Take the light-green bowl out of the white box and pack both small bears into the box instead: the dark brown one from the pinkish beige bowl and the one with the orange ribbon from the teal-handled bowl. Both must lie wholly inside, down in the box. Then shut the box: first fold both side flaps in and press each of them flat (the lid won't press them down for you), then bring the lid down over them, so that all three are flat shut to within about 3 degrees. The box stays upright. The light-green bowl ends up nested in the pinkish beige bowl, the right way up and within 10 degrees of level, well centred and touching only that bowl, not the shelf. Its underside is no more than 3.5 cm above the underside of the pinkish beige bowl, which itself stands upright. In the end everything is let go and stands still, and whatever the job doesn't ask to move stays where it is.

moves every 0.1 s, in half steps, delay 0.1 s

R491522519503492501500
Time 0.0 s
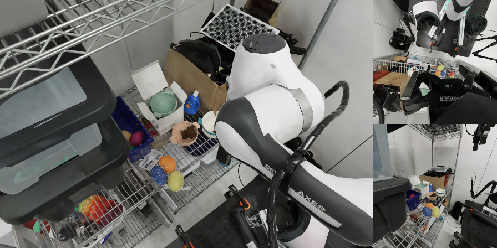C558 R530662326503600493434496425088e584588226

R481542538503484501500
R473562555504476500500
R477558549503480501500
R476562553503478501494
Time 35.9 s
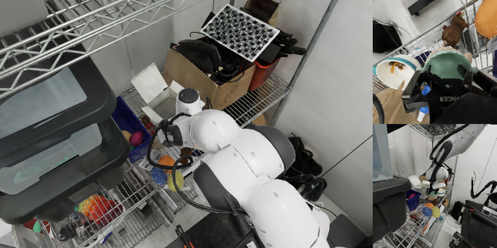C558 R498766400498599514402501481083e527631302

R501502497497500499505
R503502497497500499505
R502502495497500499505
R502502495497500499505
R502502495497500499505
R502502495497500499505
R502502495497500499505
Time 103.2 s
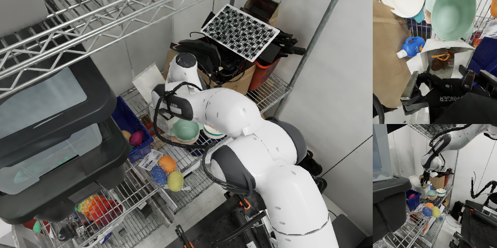C558 R480742426480596521431502428088e537636311

R538418534
R555428551
R566448559
R563474558
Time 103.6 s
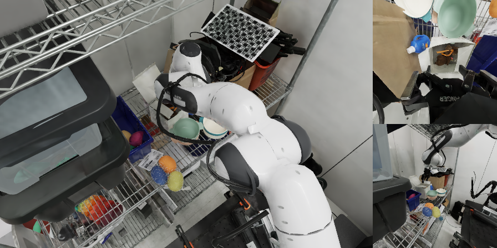C558 R484733431480596521430501428088e540635312

R542492545
R519518531
R503534518
R496540512
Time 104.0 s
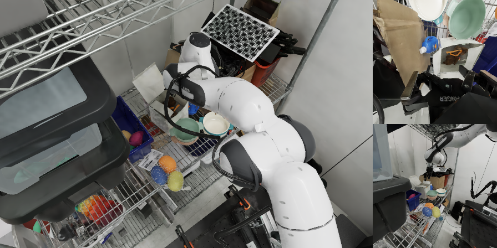C558 R492731436481596520430501428088e543638314

R498528512
R500520515
R498514516504498505500
R498512516504498505500
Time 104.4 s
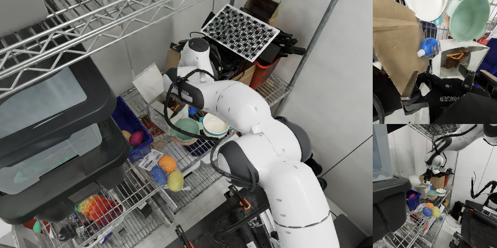C558 R491737435481597518431500428088e542641315

R498514516504500505500
R499516518504500505500
R499516518505500507500
R499512518505500507500
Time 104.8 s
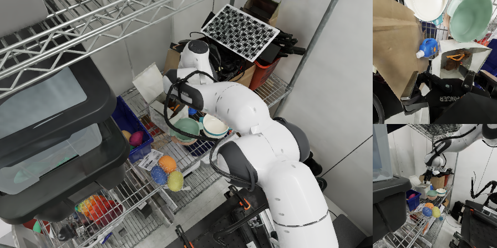C558 R491739435481597518431500428088e542643316

R501506517505500507500
R501500517504500505500
R501496517504500505500
R501496517504500505500
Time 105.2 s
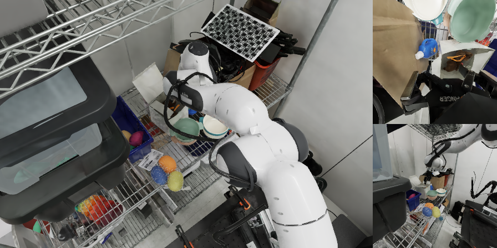C558 R491741435481597518431500428088e542644316

R502496514504500505500
R503498512504500505500
R504500509
R502500506
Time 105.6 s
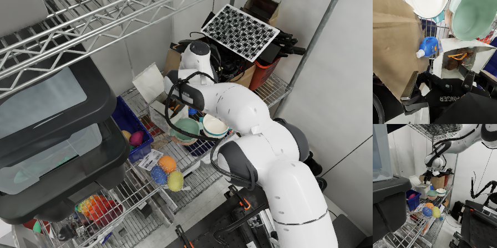C558 R491741437479596519431500428088e543644316

hold
hold
hold
hold
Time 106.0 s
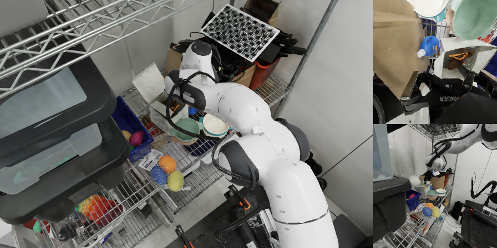C558 R491741438478596520431499428088e543645317

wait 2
R491496489
R483490479
R471482466
R466476455
R463478442
